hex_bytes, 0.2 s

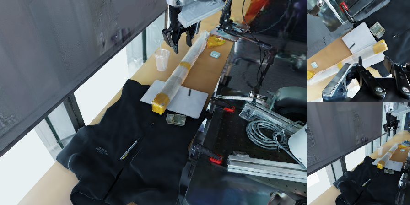R 102 374 667, 14 98 13, -84 19 -51, 54. Camera 741, 0 70 72, 100 0 0

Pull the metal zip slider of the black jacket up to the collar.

80C8E48F57E082390C8D0
